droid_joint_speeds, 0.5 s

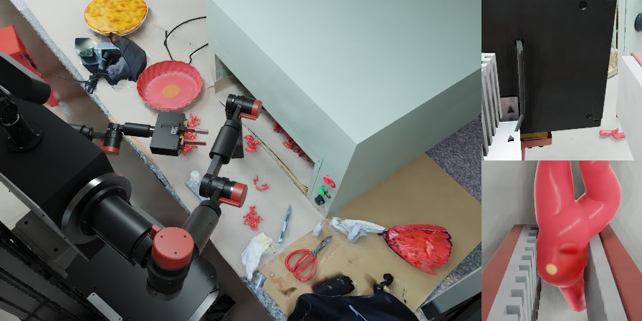R joints 157 -105 -100 -26 1 87 -112, 528 -131 14, 11 0 -99, 76 65 8, 12. L joints -92 -88 149 -88 16 -2 -15, 427 -66 151, 50 -86 -1, -86 -50 -6, 35. Camera -122 -639 1248, 43 33 -84, 61 -79 0

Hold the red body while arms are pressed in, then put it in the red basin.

[-0.08, 0.02, 0.00, -0.50, -0.01, 0.42, 0.02, 0.90, 0.00, 0.00, 0.00, 0.00, 0.00, 0.00, 0.00, 0.51]
